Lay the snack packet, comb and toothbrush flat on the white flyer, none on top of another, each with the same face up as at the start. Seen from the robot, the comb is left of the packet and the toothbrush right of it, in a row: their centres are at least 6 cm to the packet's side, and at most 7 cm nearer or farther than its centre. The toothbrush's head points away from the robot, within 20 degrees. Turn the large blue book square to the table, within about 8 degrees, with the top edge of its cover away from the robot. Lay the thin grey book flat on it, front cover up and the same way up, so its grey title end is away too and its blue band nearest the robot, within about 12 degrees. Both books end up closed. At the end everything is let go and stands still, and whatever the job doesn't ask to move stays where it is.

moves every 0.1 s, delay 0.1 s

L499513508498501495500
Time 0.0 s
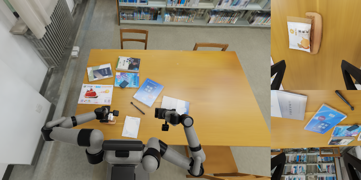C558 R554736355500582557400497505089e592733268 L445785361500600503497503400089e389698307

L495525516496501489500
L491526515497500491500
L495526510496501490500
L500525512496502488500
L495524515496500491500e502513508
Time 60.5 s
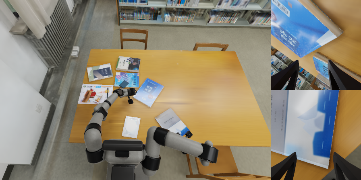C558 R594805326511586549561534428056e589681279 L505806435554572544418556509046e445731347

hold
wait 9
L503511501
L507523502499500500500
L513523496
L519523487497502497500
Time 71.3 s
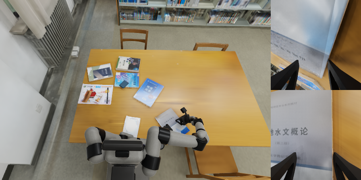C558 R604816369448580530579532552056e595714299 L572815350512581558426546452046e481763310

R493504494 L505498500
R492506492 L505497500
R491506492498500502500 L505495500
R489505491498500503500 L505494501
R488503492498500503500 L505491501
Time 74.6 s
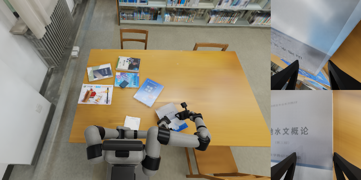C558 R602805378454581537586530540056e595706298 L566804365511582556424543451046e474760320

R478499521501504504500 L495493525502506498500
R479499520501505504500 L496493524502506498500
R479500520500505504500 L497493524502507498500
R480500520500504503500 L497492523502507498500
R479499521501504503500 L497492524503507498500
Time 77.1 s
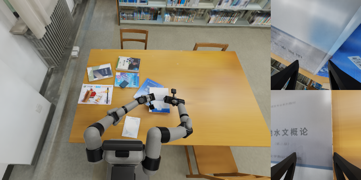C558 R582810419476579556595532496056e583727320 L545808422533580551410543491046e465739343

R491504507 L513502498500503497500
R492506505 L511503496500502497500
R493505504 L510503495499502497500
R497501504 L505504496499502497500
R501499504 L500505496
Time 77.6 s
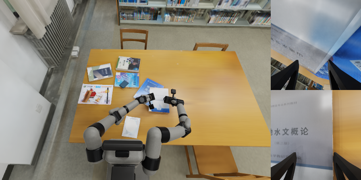C558 R583813419476579557595532496056e581729321 L545810424534579551410544493046e468737343

R507498503 L494504497
R511496504 L488505497
R514492504 L485503497
R517490503 L480503499
R515478501 L481489500499498503500
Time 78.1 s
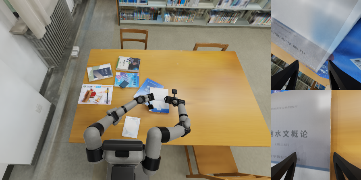C558 R584812421472577557594535498056e581729322 L544808423540577550412548495046e463739343

R513465500 L485473501499498503500
R510471502 L490480502e484491504
R509487502 L492496502e494493503
R506499498 L492508500
R505503496 L491509500
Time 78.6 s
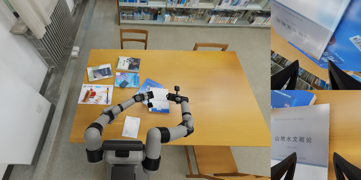C558 R587801422472576559594535499056e584723321 L542799423538577550412547495046e456737344

R505502498 L493507499
R504501499 L496504499
R503499500 L498504499
R503499500 L499503499
hold
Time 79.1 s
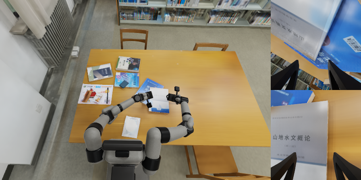C558 R587802421473577558594534498056e583724321 L540801423537578550411546494046e455737344

hold
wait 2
R497510498499501500500 L502505501499503500500
R494519496497503500500 L504510501498505500500
R491524495497503500500 L508509501497507499500
R487524496498502501500 L513506500497507498500
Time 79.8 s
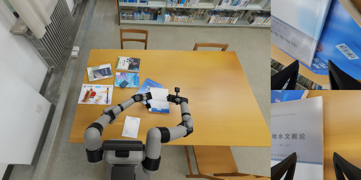C558 R588806420476579557594533494056e583725321 L539806423537581546410544494046e458736344

R492519499 L512504499499505498500
R497515501 L510504498500503498500
R496510502 L507504499
R495506503 L505505498
R491504504 L508503498
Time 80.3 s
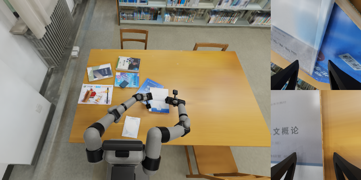C558 R586815419477580555594533491056e580729322 L541810423539582542410544497046e467733345

R489502503 L512499498
R489501502 L514497497
R491500501 L514497497
R492500501 L510497497
R493501501 L509497496
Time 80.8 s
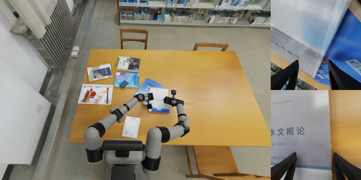C558 R583816419476580555594534492056e580730322 L544811423539582543410544497046e471733344

R493501501 L507496498
R491501500 L506496500
R489500501 L506495500
R490499501 L508493498e498505499
R490495502 L508491498e496505499
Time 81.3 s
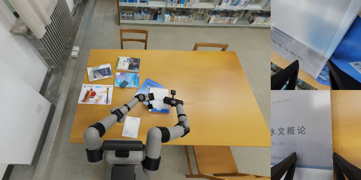C558 R582816419478580555594532491056e580730322 L546811423539582543410544497046e472733344

R489492503 L509490498
R489487504501498502500 L508489499
R489482506501498502500 L509486499
R490482507502498502500 L509485500
R489484508503498502500 L508486502
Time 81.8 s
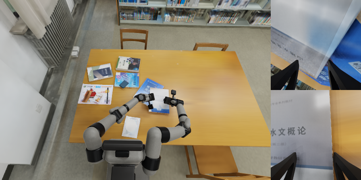C558 R583813418479581554594531489056e582729321 L546810422538583541410543496046e470734344

R488489505502498502500 L508487502
R488491504501498502500 L508488501
R488490505501498503500 L509487501
R488490505502498503500 L509488501
R488492505502498502500 L509489501
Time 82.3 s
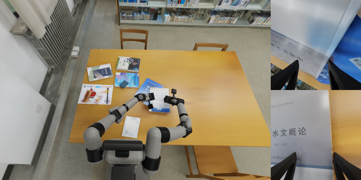C558 R583810418479581555594531489056e583727320 L546808422538583541410543496046e469734344

R488494505502498502500 L509489501
R489496504501498502500 L509489501
R488496505501498502500 L508491500
R487496505502498503500 L507494499
R486496505502498503500 L505496499
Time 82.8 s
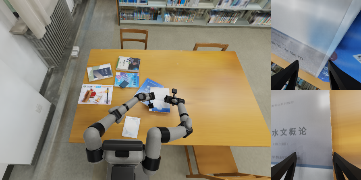C558 R584809418480581555595531489056e583726320 L547806422539582542410544497046e469734344

R485497504501497503500 L504497499
R486497504501498503500 L504497499
R487497504502498503500 L505497499
R487497504501498503500 L505497499
R487498504501498503500 L504497499
R487498504501498503500 L505497499
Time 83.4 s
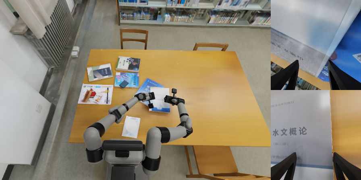C558 R583809418480581555595531490056e583726320 L546806422539582542410544497046e468734344

R487498504501498503500 L505497499
R487498504501498503500 L505497499
R488497504501498503500 L505497499
R488498504501498503500 L505497499
R487498504501498503500 L505497499
R487498504501498503500 L505497499
R487498504501498503500 L505497499
R488497500501498503500 L505496495
R489496496501498503500 L506495491
R490495490501498503500 L507494485
R490496485501498503500 L508494481
R492495479501497503500 L508495473499500499500
R492494476501497503500 L508495469
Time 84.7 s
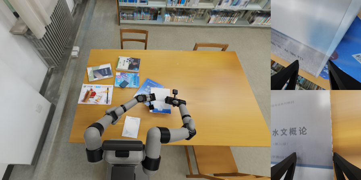C558 R584806413479581556595531491056e587723315 L547804417538582543410543498046e461739343

R493496474500498503500 L510497467499500498500
R493499474500498503500 L510499468
R493500474500497503500 L509500468
R492500474501497503500 L509500468499500498500
R492499474501497504500 L509500468
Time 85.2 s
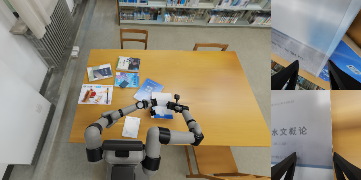C558 R587805400479581555595530492056e593715305 L550803403538581544410544497046e452745340

R492499474500497504500 L509500468499499499500
R492499474500497504500 L508500469
R491498474501498504500 L508499470e494504495
R491498474501498504500 L508499470e495503496
R490499475501497504500 L508499469
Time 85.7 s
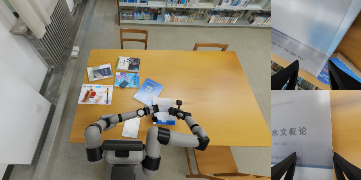C558 R589805386479581555595529492056e595706298 L552803388538582544410544495046e448750336

R491499476501497504500 L508496472501499499500
R491499474501497504500 L508497471
R491500473500497504500 L508498470
R491500474500496504500 L508498471
R490502475501496503500 L508501472
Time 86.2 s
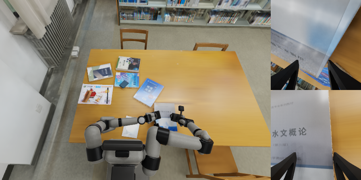C558 R592805372478581555595530493056e595698292 L554803374537582544410544494046e447752333

R490506473501496503500 L508504471500499498500
R490513476501496504500 L507511474
R490518480500497504500 L508514478
R489517486500497504500 L507512485
R489514489500497503500 L507507489e505503497
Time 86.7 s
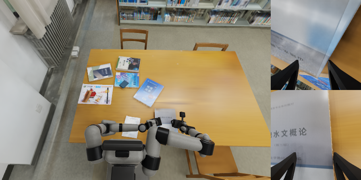C558 R593810360477581555595531495056e595696290 L556809361536582544410543493046e448757329

R489512495501497503500 L506506495e505501498
R488513497501497503500 L506507498
R488512498500497503500 L504506501
R490510498500498503500 L503505500
R495505501501498503500 L502504500
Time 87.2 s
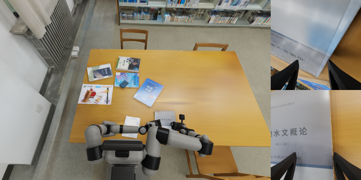C558 R593815358477581554595531495056e595699290 L556814360536582544410543493046e449758328

R499502502501497503500 L499504501
R504501502501498502500 L493503502
R509501502 L487503502
R513498500 L482503503
R515495499 L479504505500498503500
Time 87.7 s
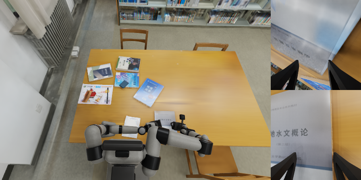C558 R594816359472579555594535498056e595700291 L556812359541580544412548495046e447758328

R512479499 L485488504500498503500
R511465499 L491474504500498503500
R509472502 L492484505501498503500
R508490500 L491500506500498503500
R506501495 L489510506500498503500
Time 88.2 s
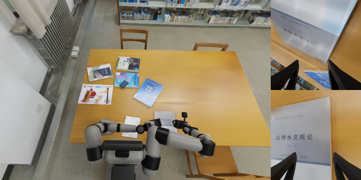C558 R595806360472578556594534499056e594693289 L555802358542579544413549495046e444755330

R506502495 L489510506500498503500
R506502496 L490509506500498503500
R506502496 L491508506500498503500
R505501497 L493506505
R504501498 L496504502
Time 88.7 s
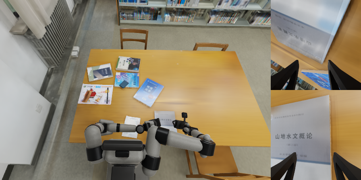C558 R596806359472579555594534498056e594693289 L553804359540580544412547494046e443755330

R502500499 L497503501
R502500499 L498502500
hold
hold
hold
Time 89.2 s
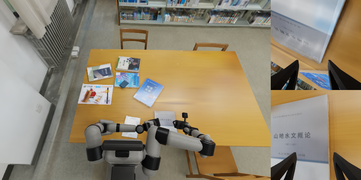C558 R596807359473579555594534498056e594693289 L552805359539581544412546493046e442755330

hold
L492498513501501499500
L484497525
L479496533501502498500
L488496519501502497500
L488497517501502497500
L486497521501503497500
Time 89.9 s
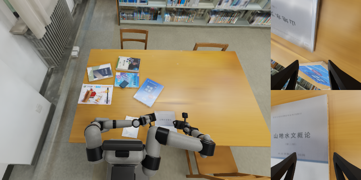C558 R596807359473579555594534498056e594693289 L545805371540580545412547494046e436751332

L481496531502502497500
L487497522
L487499518500502498500
L486497522500503497500
L480495533502501497500
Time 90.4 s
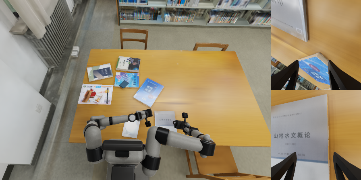C558 R596807359473579555594534498056e594693289 L538804382545578544414550498046e431747334

L487497520
L489498516501502498500e495489505
L487497521500503497500
L482495531502503497500
L488496521501502498500
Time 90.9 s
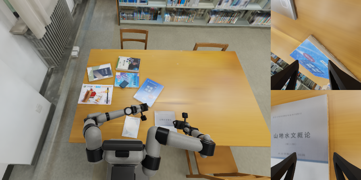C558 R596807359473579555594534498056e594693289 L529803395548576545415553500046e427742336

L489498517500502498500
L488496521501503497500
L482493531502501496500
L489494519501501497500
L491497517500502497500
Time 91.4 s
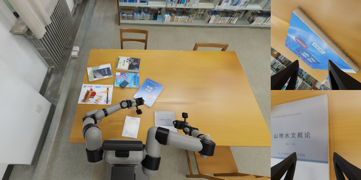C558 R596807359473579555594534498056e594693289 L520802409550574546417555502046e426739338

L490496522501504496500
L483492532502502496500
L493492519502502498500
L496494516501503498500
L494494520501504496500
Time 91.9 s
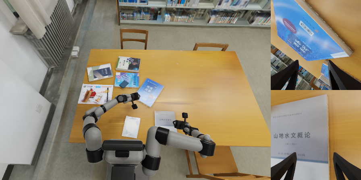C558 R596807359473579555594534498056e594693289 L513801420553572544418558504046e428736340

L486493528502502497500
L491494520502502498500
L499500511501502498500
L503504508501503497500
L500506508500502498500
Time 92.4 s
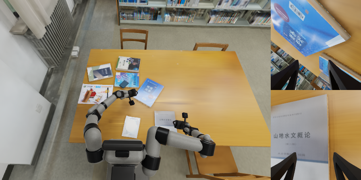C558 R596807359473579555594534498056e594693289 L507801430556570544420560507046e434734343

L500505506
L504501504
L505499504501502497500
L503499503501502498500
L502500502
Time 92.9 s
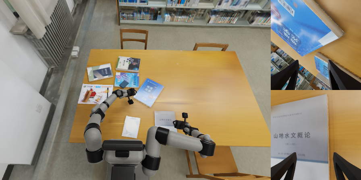C558 R596807359473579555594534498056e594693289 L504805433557570544420560507046e440734345

L504500503
L504499504
L505498502
L506497500
L505496499
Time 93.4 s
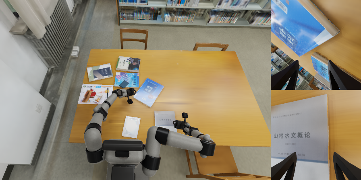C558 R596807359473579555594534498056e594693289 L503807435556570544420560507046e444733346

L504496499
L504497499
L505496500
L503497500
L502498500
hold
